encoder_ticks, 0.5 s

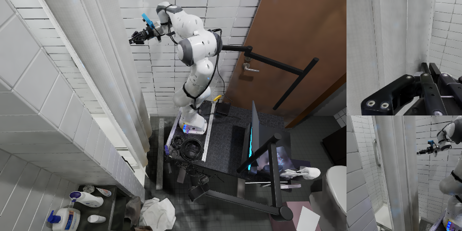R joints -48 -14 -4 -128 77 90 64, 477 -194 505, 72 67 -18, 68 -73 3, 4. Camera -79 699 1120, 16 -55 -82, -96 -27 0
1498,1884,2003,595,2923,3076,2776,4

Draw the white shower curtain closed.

1478,1963,1988,677,2964,3168,2809,0
